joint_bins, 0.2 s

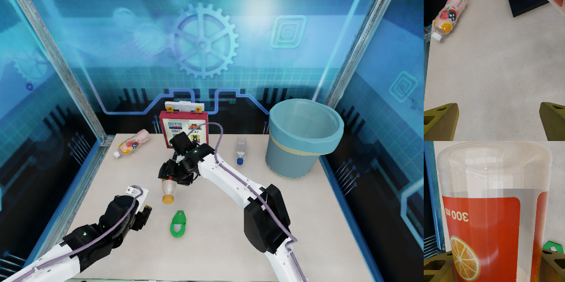R joints 42 130 121 -50 -20 46, 379 113 158, 14 59 -80, 7 -81 -58, 53. L joints -34 57 34 -21 -31 0, 279 221 154, 79 10 -60, -18 -91 -38, 70. Camera -42 -63 807, 69 3 -72, 2 -100 -1

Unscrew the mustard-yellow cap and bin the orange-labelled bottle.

122 134 137 128 121 134 38 102 135 123 148 100 132 189
